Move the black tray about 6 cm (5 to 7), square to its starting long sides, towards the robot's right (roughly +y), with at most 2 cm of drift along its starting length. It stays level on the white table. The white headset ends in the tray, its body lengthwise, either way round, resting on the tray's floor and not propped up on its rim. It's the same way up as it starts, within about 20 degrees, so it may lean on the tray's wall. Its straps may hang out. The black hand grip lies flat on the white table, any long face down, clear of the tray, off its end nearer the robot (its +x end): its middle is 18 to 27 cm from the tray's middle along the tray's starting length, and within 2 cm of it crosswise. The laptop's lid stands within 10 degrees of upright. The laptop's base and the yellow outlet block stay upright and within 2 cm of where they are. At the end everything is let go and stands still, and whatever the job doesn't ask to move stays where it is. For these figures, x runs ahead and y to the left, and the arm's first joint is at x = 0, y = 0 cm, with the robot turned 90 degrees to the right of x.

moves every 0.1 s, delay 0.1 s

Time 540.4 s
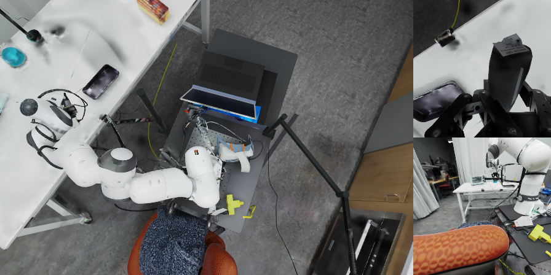C575 R311783353485596525412499453047e417700267

hold
hold
hold
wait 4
R499513499499505504490
R498525499498511507490
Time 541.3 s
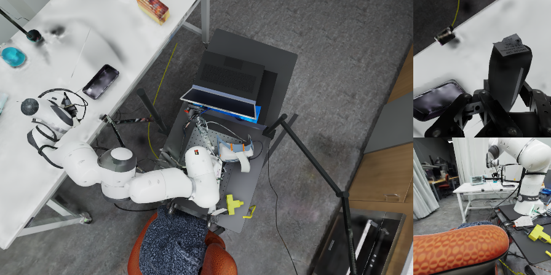C575 R311784354485595525412498453047e416701268

R498537500498517510490
R499545500499520511490
R500548499499521511490
R500547498499522512490
R500544497499522512490
